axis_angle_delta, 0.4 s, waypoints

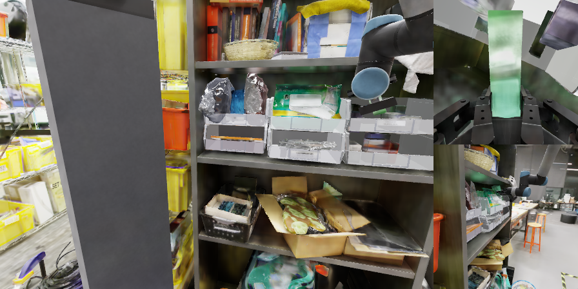R 834 -174 -93, 98 21 -2, -20 89 -41, 32. Camera -94 -382 -96, 65 72 -26, 74 -67 0

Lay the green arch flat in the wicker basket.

position: -15.0 -4.8 1.5; rotation: -0.95 -0.16 0.25 23.6; gripper: 0.0
